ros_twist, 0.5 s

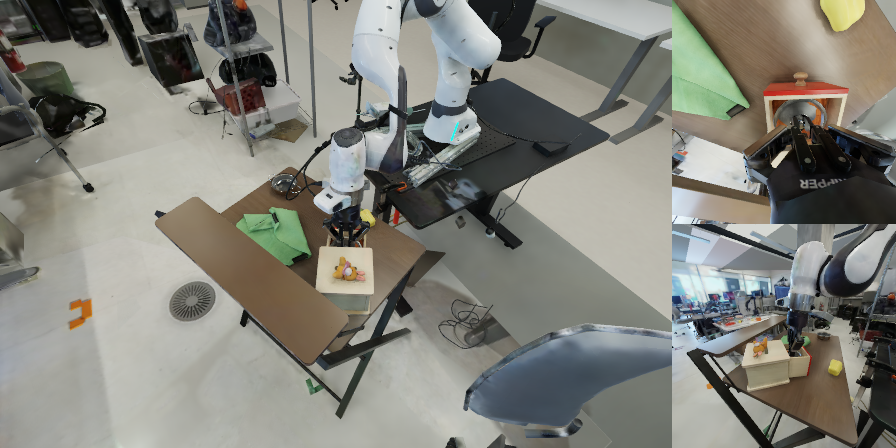R 584 307 83, 7 14 -99, -84 54 2, 18. Camera 892 842 895, -30 -58 -76, -89 46 0

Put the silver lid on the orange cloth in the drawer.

twist: {linear: {x: -0.001, y: 0.000, z: 0.001}, angular: {x: 0.00, y: 0.00, z: 0.00}}
gripper: {position: 0.000}
